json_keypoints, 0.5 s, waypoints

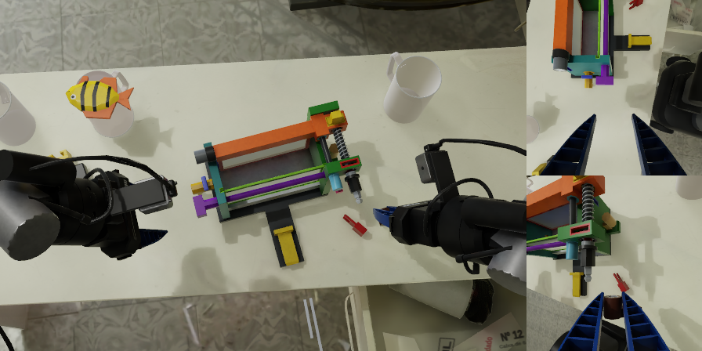R 368 -161 130, 32 47 -82, 25 -88 -40, 23. L 342 201 182, 15 -48 -87, -96 -29 0, 45. Camera 138 31 1125, 28 1 -96, 2 -100 0
{"right": {"points": [329.4, -217.6, 228.4, 363.0, -142.7, 138.3, 373.7, -180.3, 121.2]}, "left": {"points": [324.2, 258.2, 285.9, 311.4, 191.7, 181.8, 373.2, 210.7, 182.1]}}

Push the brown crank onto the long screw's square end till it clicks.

{"right": {"points": [328.8, -195.7, 225.9, 367.1, -115.9, 143.5, 374.2, -139.6, 128.9]}, "left": {"points": [325.3, 259.0, 285.7, 311.1, 191.7, 182.1, 373.5, 210.9, 181.7]}}
